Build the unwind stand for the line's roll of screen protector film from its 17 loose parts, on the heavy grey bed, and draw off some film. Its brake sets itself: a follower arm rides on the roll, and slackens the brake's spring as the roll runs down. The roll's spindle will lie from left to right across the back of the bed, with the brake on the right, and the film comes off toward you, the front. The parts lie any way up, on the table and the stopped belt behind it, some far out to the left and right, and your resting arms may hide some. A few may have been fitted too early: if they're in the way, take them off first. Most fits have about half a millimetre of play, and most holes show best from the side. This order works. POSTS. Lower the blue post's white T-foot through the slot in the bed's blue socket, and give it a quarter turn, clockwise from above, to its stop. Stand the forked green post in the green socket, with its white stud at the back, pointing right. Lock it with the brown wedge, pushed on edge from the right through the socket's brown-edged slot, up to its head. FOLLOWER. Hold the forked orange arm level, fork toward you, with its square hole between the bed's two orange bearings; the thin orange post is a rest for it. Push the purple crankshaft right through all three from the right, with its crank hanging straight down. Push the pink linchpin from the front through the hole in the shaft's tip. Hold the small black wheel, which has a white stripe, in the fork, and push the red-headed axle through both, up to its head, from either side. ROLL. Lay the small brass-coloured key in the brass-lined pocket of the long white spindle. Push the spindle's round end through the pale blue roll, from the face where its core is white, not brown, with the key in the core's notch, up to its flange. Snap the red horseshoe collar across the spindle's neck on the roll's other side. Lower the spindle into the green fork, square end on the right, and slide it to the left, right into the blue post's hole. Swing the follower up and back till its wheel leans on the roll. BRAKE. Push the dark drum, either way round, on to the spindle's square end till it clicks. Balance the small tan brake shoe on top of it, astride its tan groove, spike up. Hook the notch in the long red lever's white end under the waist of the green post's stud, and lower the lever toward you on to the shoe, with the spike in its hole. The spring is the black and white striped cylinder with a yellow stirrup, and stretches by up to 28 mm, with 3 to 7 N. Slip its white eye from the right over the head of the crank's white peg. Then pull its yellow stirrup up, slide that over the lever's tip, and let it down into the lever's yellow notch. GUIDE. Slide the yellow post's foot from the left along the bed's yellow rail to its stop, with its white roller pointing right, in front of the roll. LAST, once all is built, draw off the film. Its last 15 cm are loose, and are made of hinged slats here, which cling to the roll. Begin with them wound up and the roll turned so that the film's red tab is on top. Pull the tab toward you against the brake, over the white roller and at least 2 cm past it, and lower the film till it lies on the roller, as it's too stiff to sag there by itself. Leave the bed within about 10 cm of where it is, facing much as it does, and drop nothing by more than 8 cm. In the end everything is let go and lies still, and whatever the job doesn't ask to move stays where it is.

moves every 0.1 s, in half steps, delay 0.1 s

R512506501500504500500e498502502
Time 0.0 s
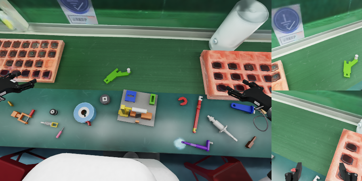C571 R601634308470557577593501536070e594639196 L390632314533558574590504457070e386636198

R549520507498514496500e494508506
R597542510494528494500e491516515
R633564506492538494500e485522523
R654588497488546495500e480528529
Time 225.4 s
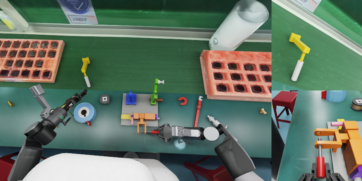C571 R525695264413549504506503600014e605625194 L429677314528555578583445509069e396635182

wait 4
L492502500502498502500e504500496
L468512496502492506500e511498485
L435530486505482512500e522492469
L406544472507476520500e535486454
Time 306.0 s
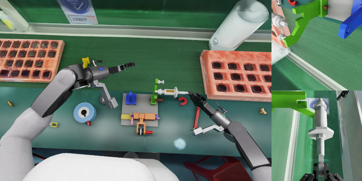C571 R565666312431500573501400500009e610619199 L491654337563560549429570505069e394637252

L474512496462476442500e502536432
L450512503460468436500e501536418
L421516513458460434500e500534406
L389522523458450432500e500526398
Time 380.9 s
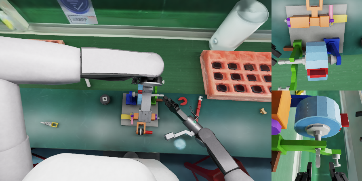C571 R537678306432499573501400500032e601631195 L509651315501596527400499505069e435557285

R521432479500498500538
R511452483500498498526
R499488490498498498508
R498504496
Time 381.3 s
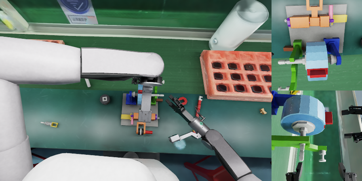C571 R540669304432499573501400499068e605623193 L509651315501596527400499505069e435557285

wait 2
R502502502e500500500
R507508510494502500500e500502502
R511518519488504499500e500502508
R518526529484506497500e503502512
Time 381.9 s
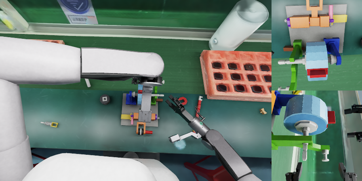C571 R541671305432502574501400503069e606623193 L509651315501596527400499505069e435557285

R522532535480508497500e505504516
R524536537474506498500e505504520
R526538536470506498500e505504522
R528538536470506498500e506504526
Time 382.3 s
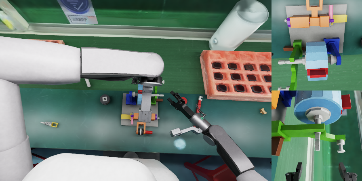C571 R545678311436517575500402521069e606624196 L509651315501596527400499505069e435557285

R524536533468502498500e506502528
R520534525464500500500e508502530
R517526519466498502500e508500530
R513520511466496502500e508500530
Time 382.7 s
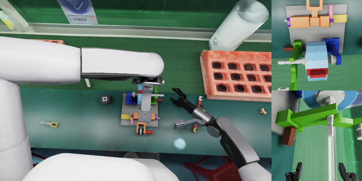C571 R550687316438536570500411546069e608624201 L509651315501596527400499505069e435557285

R508512506466492502500e506498530
R504500500468490504500e506498530
R502490496472488506500e506496528
R499484490474486506500e506494526
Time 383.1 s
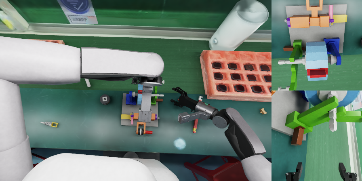C571 R551690315433550555499426567069e609624207 L509651315501596527400499505069e435557285

R499478488478484505500e506494526
R497472486482484505500e505494524
R497470486484486505500e505494520
R499470486486486505500e505494518
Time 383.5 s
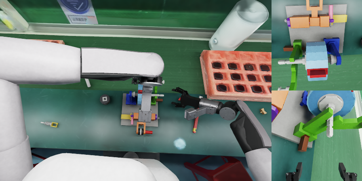C571 R550686311425554538494438578069e610623211 L509651315501596527400499505069e435557285

R501472486490486505500e503494516
R501476490494488502500e503496514
R502482494496492502500e503496510
R500488498e502498506
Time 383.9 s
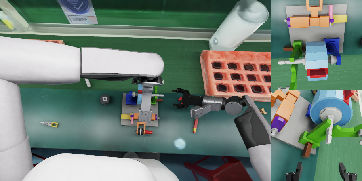C571 R549681308420554527489443582069e611622214 L509651315501596527400499505069e435557285

R502496500e500498504
hold
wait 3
R498502500498498500500e500500504
R496508500496498498500e499502510
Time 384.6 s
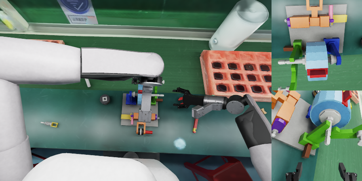C571 R550680307420554526488444582069e611621215 L509651315501596527400499505069e435557285

R494514502494498498500e499504518
R492522504490496499500e498504526
R490528505488496497500e496504536
R491530509486494495500e496502540
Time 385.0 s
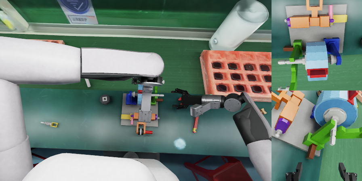C571 R548684307420557521486449585069e611622219 L509651315501596527400499505069e435557285

R492532506484492493500e495500548
R497534510483492491500e495496552
R505532510483492487500e495490554
R513532511483494485500e495484556
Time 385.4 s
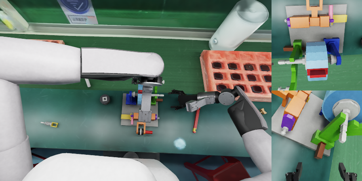C571 R548691307423563509478461590069e610621228 L509651315501596527400499505069e435557285

R523526513483494483500e495480556
R535524512483494479500e495474556
R545516517485494477500e495470556
R555510519485496477500e495466552
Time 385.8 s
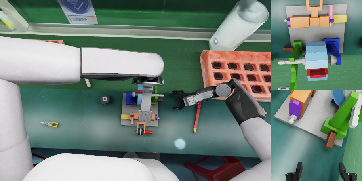C571 R553698307431573496470477593069e609617238 L509651315501596527400499505069e435557285

R563502520486498475500e495462546
R567498520488500475500e496462540
R565492520491502479500e498464532
R561488518493502480500e498466526
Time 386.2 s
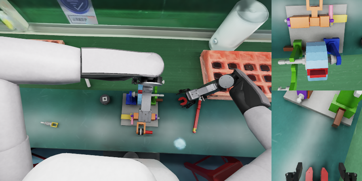C571 R566699309444582487467492594069e609610246 L509651315501596527400499505069e435557285

R555486515495502482500e499470520
R541488512495502486500e499478514
R525492509498502492500e499486510
R508496506e500494504
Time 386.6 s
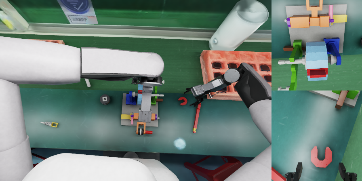C571 R575697311453587484468500595069e608605250 L509651315501596527400499505069e435557285

R502498504
hold
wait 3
R492512500e496502504
R480538499e491504515
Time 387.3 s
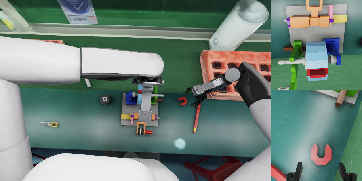C571 R576697312453587484468500595069e608605250 L509651315501596527400499505069e435557285

R478546495498502498500e489504517
R488526493e495502510
R498506498
hold
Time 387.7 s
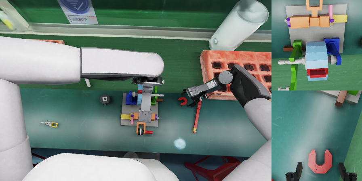C571 R573704311454587484469501595069e607606253 L509651315501596527400499505069e435557285

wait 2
R498504498
R496506498
R496508496
R496510496
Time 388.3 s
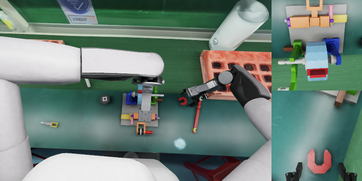C571 R572704311454587485469500595069e607606253 L509651315501596527400499505069e435557285

R496512494
R496512494
R496510494500500500488e496490508
R496510496500500500488e497488510
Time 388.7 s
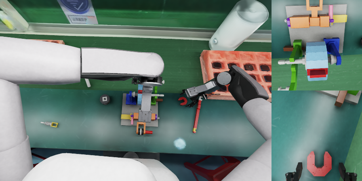C571 R572706311454587485470500595067e606606253 L509651315501596527400499505069e435557285

R498506498500498500491
R496504500
hold
hold
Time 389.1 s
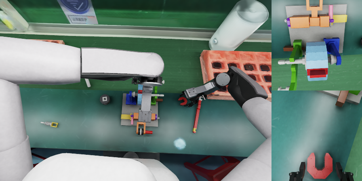C571 R571707311453587485469500595057e606605254 L509651315501596527400499505069e435557285

hold
R498502496500498500474
R498502496500500500474
R498502496500500500483
R502502498500500500485
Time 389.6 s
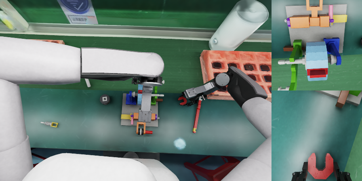C571 R571707311453587485469500595047e606605254 L509651315501596527400499505069e435557285

R502502498500500500485
R502502498498500498485
hold
hold
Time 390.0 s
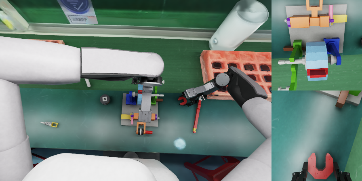C571 R571707311453587485469500595047e606605254 L509651315501596527400499505069e435557285

hold
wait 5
L502500498498498498500e498502502
L506502492496498494500e490512505
L511504483489496489500e479524509
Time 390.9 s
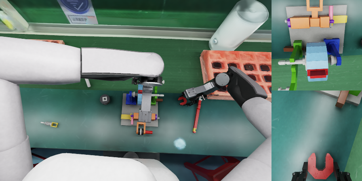C571 R571707311453587485469500595047e606605254 L510651315501596526400500505069e434558285

L517506475483494483500e469538514
L522504471479490477500e459550517
L522502469474488474500e449562515
L520498469472484470500e441574512
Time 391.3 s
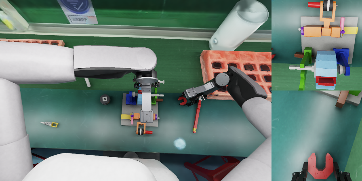C571 R571707311453587485469500595047e606605254 L513652310512598515401513500069e427566288

L515496475470480466500e430586506
L505492482468476464500e424594497
L492490494466470464500e419600485
L476492505466466464500e414604471
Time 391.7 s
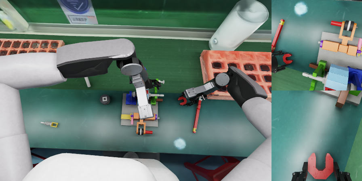C571 R571707311453587485469500595047e606605254 L516650306534594499408533481069e414582288

L457496519466462464500e411604455
L434504528468458468500e408600437
L410514538470452472500e409592421
L388526537471450478500e410580407
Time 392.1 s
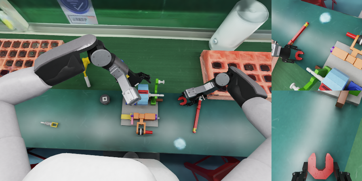C571 R571707311453587485469500595047e606605254 L506649310557582492427546450069e397601278

L366538536473448484500e415564395
L346544529475448491500e419544385
L329550518478448499500e425522380
L318552505480450505500e431498380
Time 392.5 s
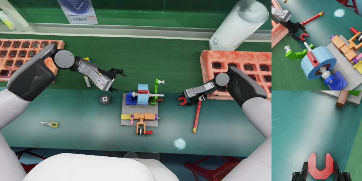C571 R571707311453587485469500595047e606605254 L479656317566575500454540421069e380612258

L313548489483454513500e439476384
L314542479485460521500e449456391
L324530469487466525500e458440404
L333518462490470529500e467424418
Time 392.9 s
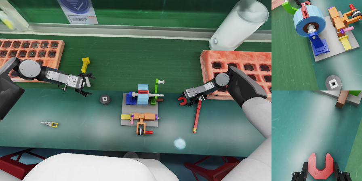C571 R571707311453587485469500595047e606605254 L443664315557582511478528407069e369607237

L349506459490478533500e476412435
L369496460490484535500e485406455
L390486465492490535500e494406472
L410476471494496532500e501408486
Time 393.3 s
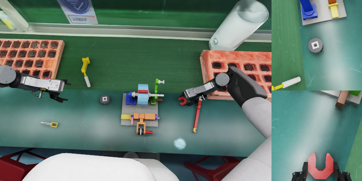C571 R571707311453587485469500595047e606605254 L415665308536593512486518402069e365591225

L433476478492502533500e508408504
L453482479490508531500e513414519
L471486484492510527500e516428525
L483486489493510522500e518438529
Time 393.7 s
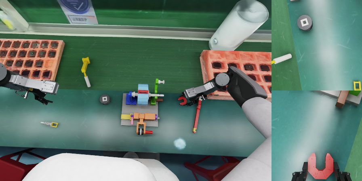C571 R571707311453587485469500595047e606605254 L402661304515599507482510402069e366574225

L496488494493512520500e518448531
L502492496493512516500e518460533
L506496498495510512500e516470527
L506496498496506508500e511478519
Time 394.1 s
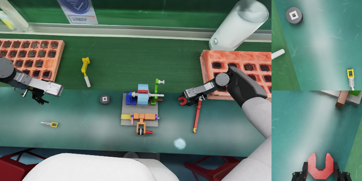C571 R571707311453587485469500595047e606605254 L401658303503600502474503404069e369565230

L504498498498504504500e507488512
Le502494506
hold
hold
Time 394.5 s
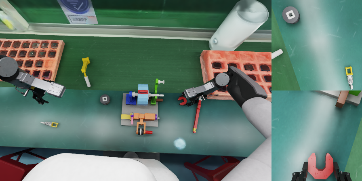C571 R571707311453587485469500595047e606604254 L401658303500600501471501404069e370562232

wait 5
R502460498
R502420498
R498434508
R497472512
